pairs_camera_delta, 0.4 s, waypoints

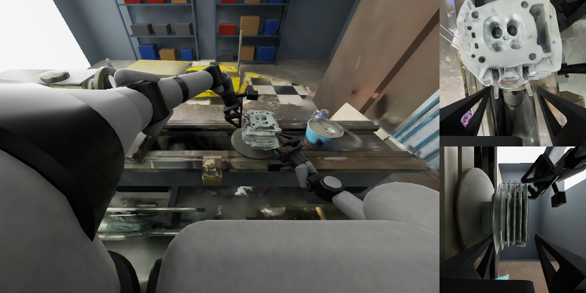R 229 -19 609, -47 -65 60, 0 -68 -73, 76. L 88 -120 663, 44 67 60, -15 71 -69, 88. Base. Camera 518, 0 -70 -72

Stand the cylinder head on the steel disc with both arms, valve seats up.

R: position x=+22 y=+24 z=-31 rotation rx=+0.0 ry=-0.1 rz=+0.3 grip=-1 | L: position x=-18 y=-28 z=-35 rotation rx=+0.6 ry=+0.1 rz=-0.4 grip=+1 | base forward=+0 left=+0 turn_left=+0.0
